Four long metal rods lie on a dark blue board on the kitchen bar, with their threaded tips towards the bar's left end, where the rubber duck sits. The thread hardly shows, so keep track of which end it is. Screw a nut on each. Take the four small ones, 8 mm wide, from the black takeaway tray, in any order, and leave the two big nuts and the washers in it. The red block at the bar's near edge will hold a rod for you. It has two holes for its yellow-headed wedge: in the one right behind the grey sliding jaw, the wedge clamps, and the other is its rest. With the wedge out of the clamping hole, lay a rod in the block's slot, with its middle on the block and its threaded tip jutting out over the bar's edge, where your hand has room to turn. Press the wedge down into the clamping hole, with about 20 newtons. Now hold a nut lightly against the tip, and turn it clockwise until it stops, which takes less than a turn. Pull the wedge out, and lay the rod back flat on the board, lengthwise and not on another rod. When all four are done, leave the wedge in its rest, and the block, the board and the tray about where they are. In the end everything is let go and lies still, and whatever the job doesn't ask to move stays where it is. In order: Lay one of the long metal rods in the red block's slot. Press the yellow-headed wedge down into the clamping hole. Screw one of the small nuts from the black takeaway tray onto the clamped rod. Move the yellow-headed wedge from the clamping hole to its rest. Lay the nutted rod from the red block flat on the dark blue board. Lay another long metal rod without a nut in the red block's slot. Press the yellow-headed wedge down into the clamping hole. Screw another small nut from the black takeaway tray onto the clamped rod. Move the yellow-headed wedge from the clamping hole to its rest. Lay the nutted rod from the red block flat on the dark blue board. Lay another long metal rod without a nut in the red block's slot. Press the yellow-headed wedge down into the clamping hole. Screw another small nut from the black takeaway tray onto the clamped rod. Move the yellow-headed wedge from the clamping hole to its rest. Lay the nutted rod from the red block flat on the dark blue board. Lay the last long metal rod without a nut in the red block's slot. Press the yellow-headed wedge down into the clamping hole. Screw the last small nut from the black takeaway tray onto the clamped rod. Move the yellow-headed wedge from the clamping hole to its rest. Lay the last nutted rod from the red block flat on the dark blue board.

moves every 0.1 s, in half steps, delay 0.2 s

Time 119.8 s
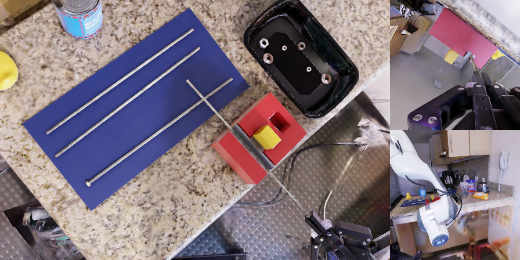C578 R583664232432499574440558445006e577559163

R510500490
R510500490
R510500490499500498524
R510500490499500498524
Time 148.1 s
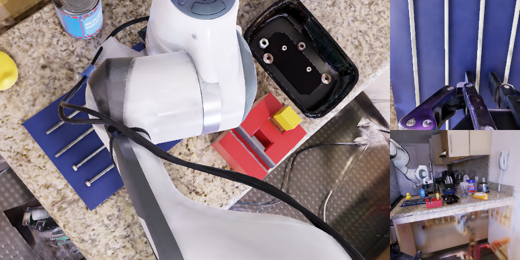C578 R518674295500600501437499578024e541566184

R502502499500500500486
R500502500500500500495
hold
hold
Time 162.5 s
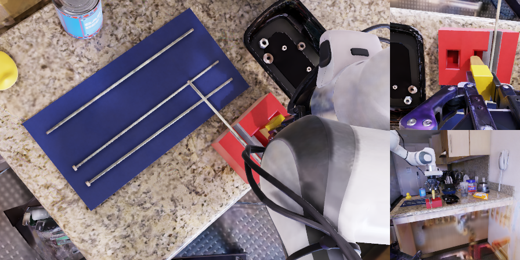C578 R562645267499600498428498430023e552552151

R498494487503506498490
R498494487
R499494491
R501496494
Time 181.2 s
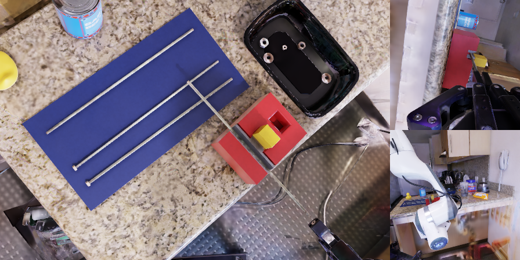C578 R585663228433500574485402486006e579559158

R497500502
R497500502
R497500502
R498500504
R498500504
R495500503
R495500503
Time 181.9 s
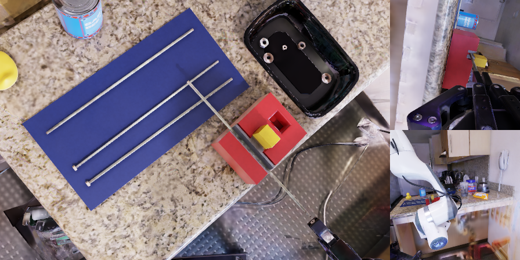C578 R585663228433500574485402486006e579559159

R495500503
R495500503
R495500503
R495500503
R496498505
R495498506
R495498506
R493498505
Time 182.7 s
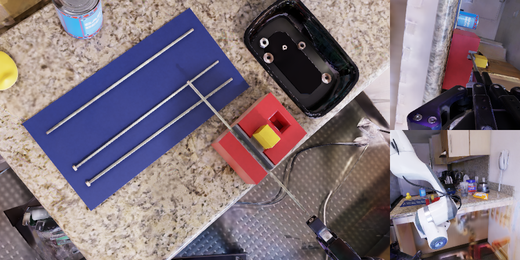C578 R584664229433499574485402486006e579559159

R495498503
R497498502
R497498502
R497498502
R496498501
R496498501
R496498501
R496498501
R496500498
R496500498
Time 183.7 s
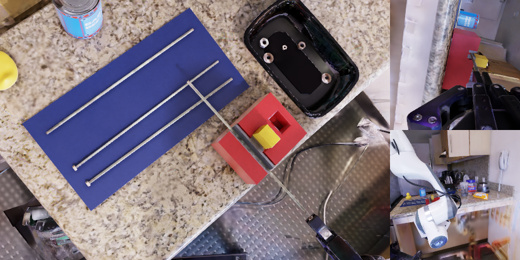C578 R584663230433500574485402486006e578558159

R497500495
R498500494
R498500497
R494500499
R494500499
R494500499
R496500498
R496500498
R496500498
R496500498
R496500498
R496500498
R496500498
R496500498
R496500498
R496500498
R496500498
R496500501470498533494
R496500501467498537494
R497498502444498560494
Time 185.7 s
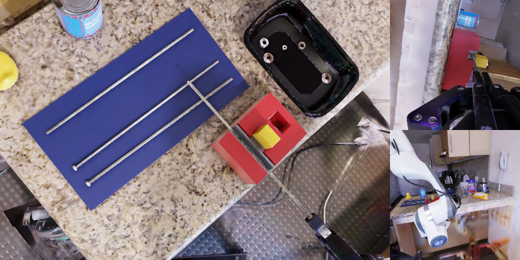C578 R583663230433500574487402488006e578558159

R497498502455498551494
R498498504439498567494
R498498504452498553494
R498498504437498568494
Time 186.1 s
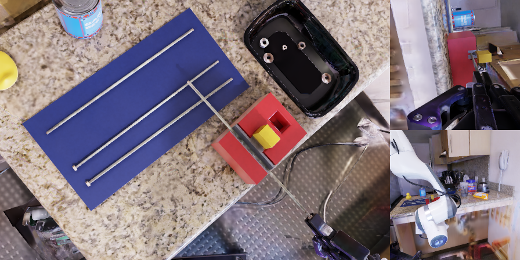C578 R583663230433500574513402512006e578558159

R498498504452498553494
R498496504437498568494
R498496504452500553494
R498496504437500568494
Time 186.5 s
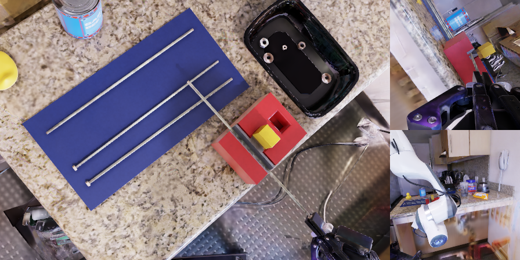C578 R583663231433500574542418538006e578558159

R499496503452500553494
R501496504437500568494
R501496504452498553494
R501496504439498569494
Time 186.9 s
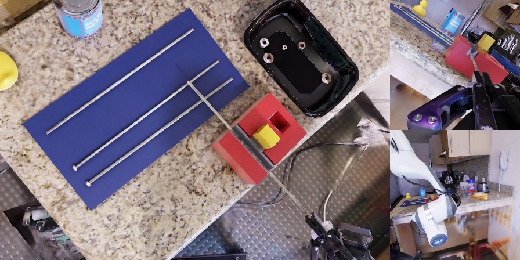C578 R583663231433500574564449558006e577558158

R501496504450498554494
R501496504437498570494
R502496506452498553494
R502496506435498572494
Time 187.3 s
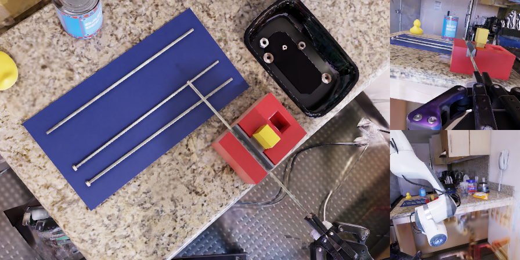C578 R583663231433500574574489566006e577558158

R502496506424498584494
R502496506434496573494
R503498508425496581494
R503498508419496590494
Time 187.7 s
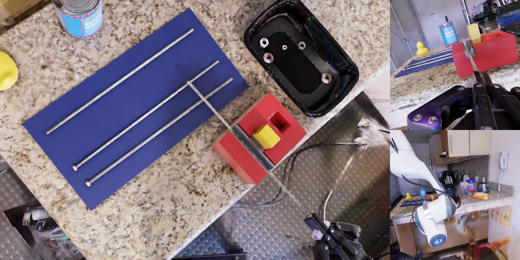C578 R583663231434500575569537561006e577558158

R503498508432496574494
R503498508426496583494
R503498508419496590494
R505498507435496574494
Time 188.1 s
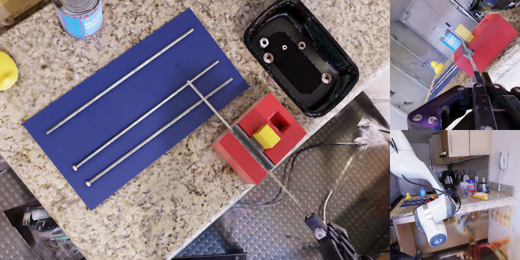C578 R583663231434500575544581538006e577558158

R505498507426496583494
R505500507419496590494
R505500507433496576494
R505500507425496586494
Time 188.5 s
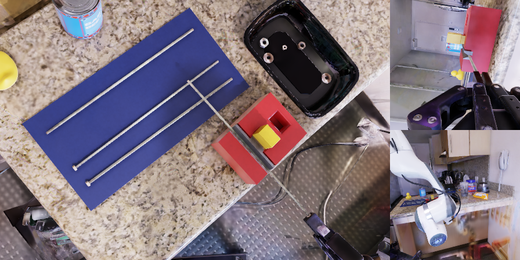C578 R583664231434501575505600503006e576558158

R503500505415496598494
R503500505403496613494
R503500505427496584494
R503498505457496554494
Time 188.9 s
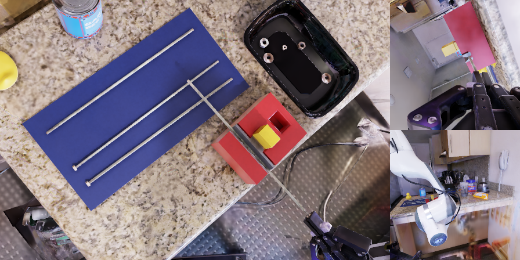C578 R583664231434502575461585464006e576558159

R507498500481496528494
R513498494493496515494
R513498494498496508494
R513498494502496506494
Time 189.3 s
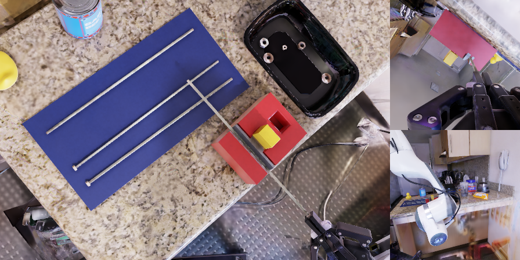C578 R583664231434502575441560446006e576558159

R513498494503496505494
R513498494502496503494
R513498494502496503494
R513498494504496502494
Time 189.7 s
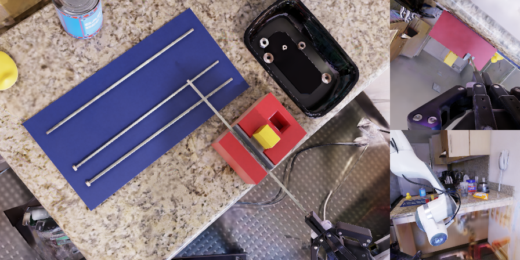C578 R583664231434502575440558445006e576558159

R513498494504496502494
R513498494504496502494
R513498494504496502494
R513498494504496502494
R513498494504496502494
R513498494504496502494
R513498494504496502494
R513498494
R513498494
R513498494
R513500494
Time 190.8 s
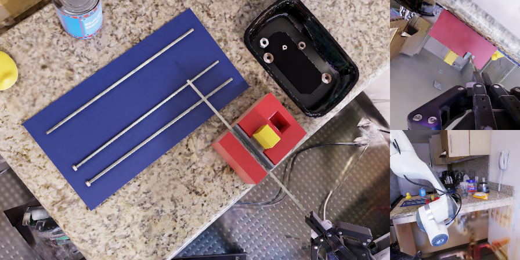C578 R583664231432500574440557444006e577559160

R513500494
R513500494
R513500494
R513500494
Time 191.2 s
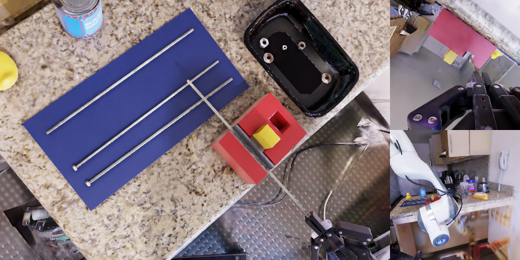C578 R583664231432500573440557444006e578559161

R513500494501502497524
R513500494501502497524
R513500494501502497523
R511500502502502496515
R504500509502502499507
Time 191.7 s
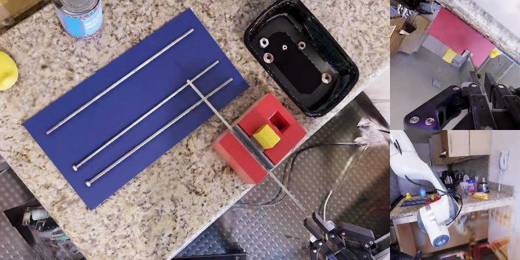C578 R584664230432500573440557444019e578559161

R500500510
R500502510
R498502508
R498502508
R500502507
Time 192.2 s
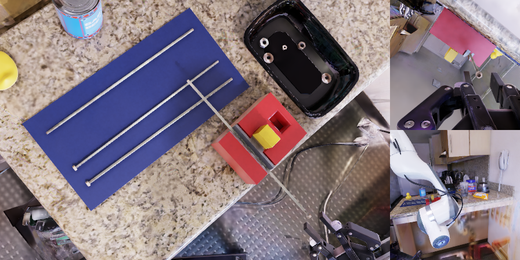C578 R585664230432500573440558444030e578559161

R502502506
R506502505
R521502488503502493526
R533500470506502488526
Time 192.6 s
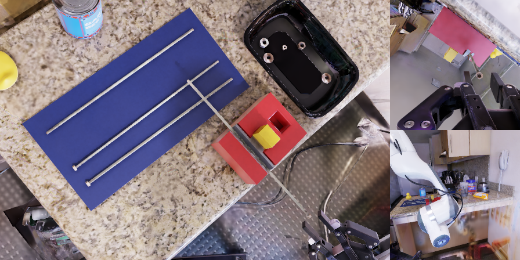C578 R584663230432500573440558444030e578559161

R528486471530498448524
R516474474552494410515
R502460482567486383506
R492444488575482370500
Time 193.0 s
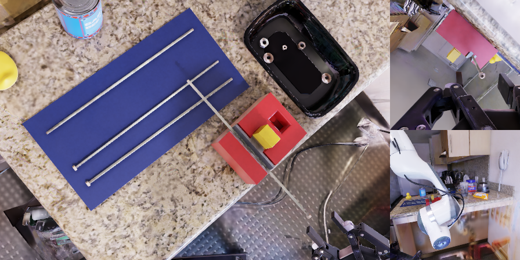C578 R589664229433502574448570451053e578558159

R483436490579474365500
R476436490579470365500
R472440488579464365500
R472444488580460367500
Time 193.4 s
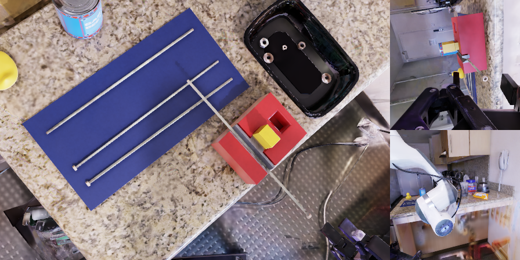C578 R592659229433517572508598484056e569554147

R473448485579452368500
R474450487577446369500
R476454487575440370500
R478454489573436374500
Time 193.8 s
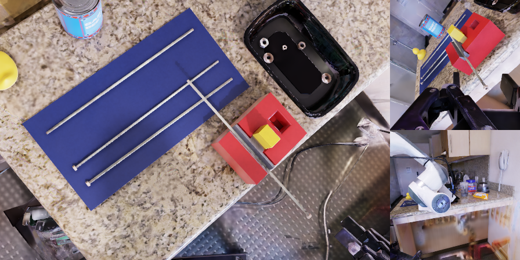C578 R591650229436533569567568529056e558552131

R475460493570430376500
R475464495567424376500
R465478512558416377500
R458490527551412377500
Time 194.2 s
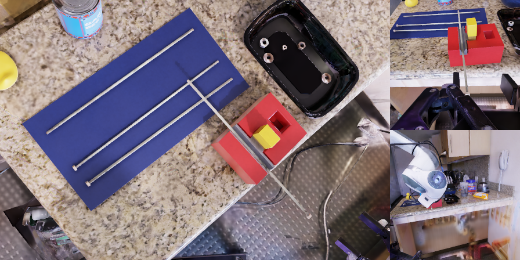C578 R589643230440548564573500568056e549553120

R452498540543404380500
R453502547538398383500
R456502552533390390500
R463500555529384395500
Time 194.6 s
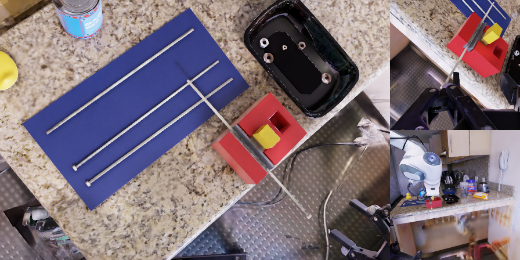C578 R583641234449567553518448583056e544555113

R467498557524376401500
R471500559517372405500
R474504564510366413500
R475504569505364419500
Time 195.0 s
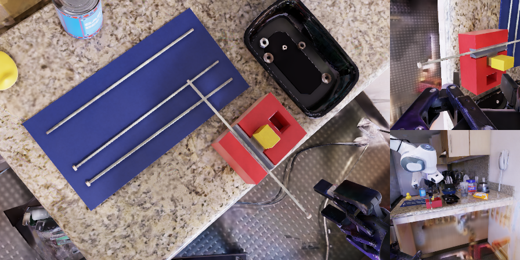C578 R575641242463585538441447561056e545554115

R477504572497358429500
R477504572489356435500
R477502572480354443500
R476500575475352449500
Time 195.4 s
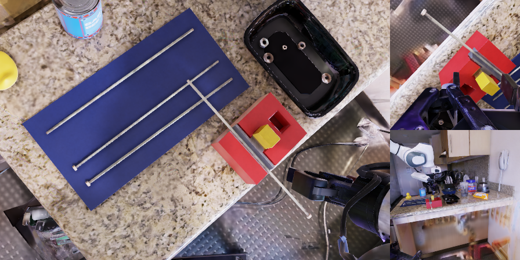C578 R569642250481596520402480500056e548552124

R474508574479394466500
R472516573484436480500
R484530555490468490500
R497536534494484492500
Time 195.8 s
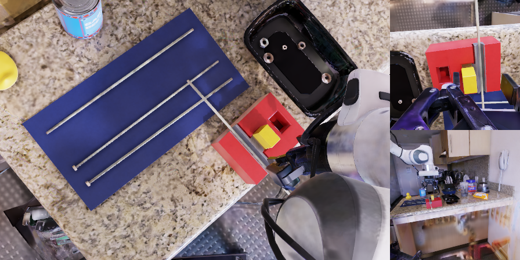C578 R563643259496600503420499440056e550551140

R506540520498492494500
R511540512501496494500
R510542510503496493500
R509546506503498493500
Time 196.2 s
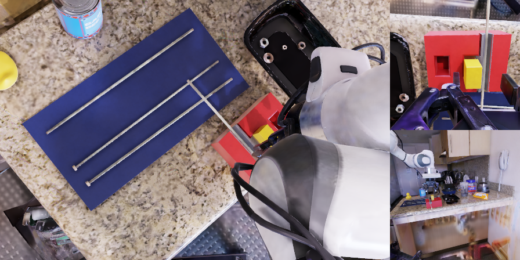C578 R560650264497600498426497433056e551552149

R509532503503498493500
R509518503505498494500
R509504503505498494500
R508498502505498494500
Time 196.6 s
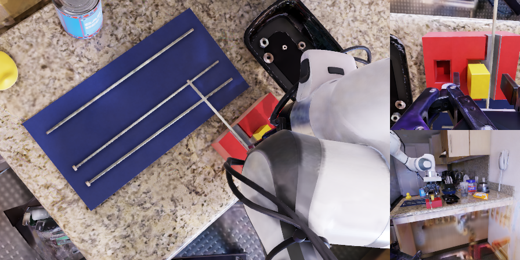C578 R560656264497600497426496433056e551552152

R508496502505498494500
R508496502505498494500
R506496498504498495500
R505496497
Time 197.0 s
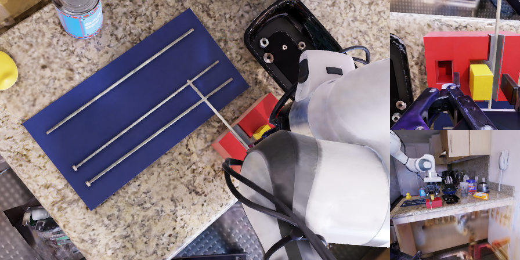C578 R561657265498600498426497433056e551552152

R504494495
R504494495
R502496496
hold
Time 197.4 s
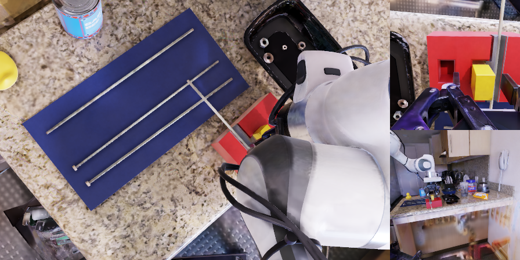C578 R561656265499600500427499432056e551552152

hold
hold
hold
hold
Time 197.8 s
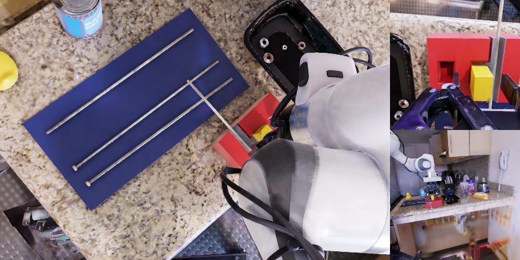C578 R561656264500600500427500432056e551552151

R499502503500500500460
R501502502500500500460
R501502502500500500460
R501502502500500500460
R501500502500500500465
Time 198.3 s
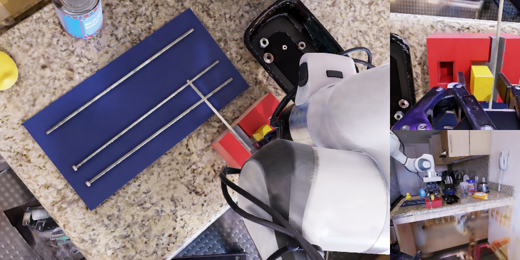C578 R561656264500600500427500432040e551552151

R500500500500500500474
R501500502500500500477
R501500502500500500477
R501500502500500500477
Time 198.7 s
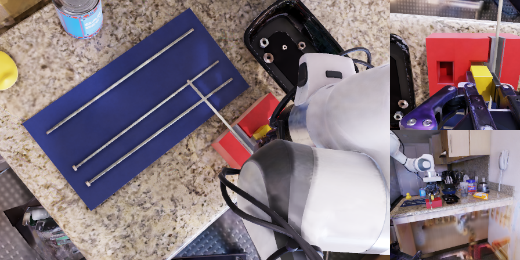C578 R561656264500600500427500432023e551552151

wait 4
R501482502
R501464502
R501446502
R501426502
R501414502
R501402502
R502400503
R503414501
R517446510
R534472520
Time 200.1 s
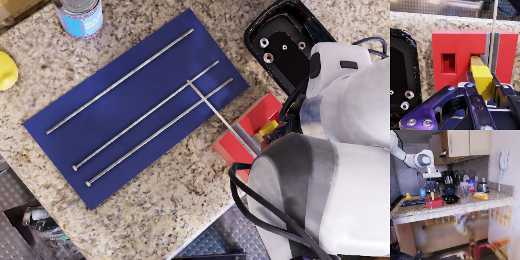C578 R561647265500600500427500432023e551552149

R548492530
R556504542
R541504535494496502490
R523500526494496502490
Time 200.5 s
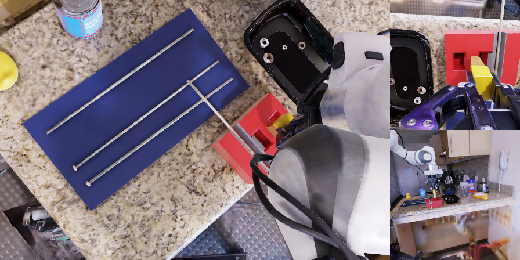C578 R566643268500600502425502434023e552552150

R506494515496494501490
R498488508496494501490
R497484502497494502490
R496484501497494502490
